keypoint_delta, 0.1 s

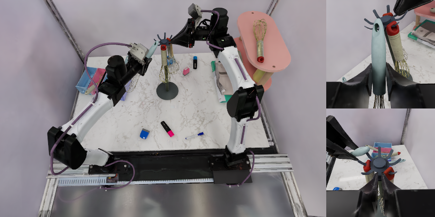R 29 547 640, -100 1 10, 10 2 100, 6. L -88 589 580, 59 2 81, 78 26 -57, 24. Camera 956, -3 88 48, 100 3 0

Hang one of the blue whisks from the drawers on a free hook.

R500500500501500504500500495 L502502503482498512518510486
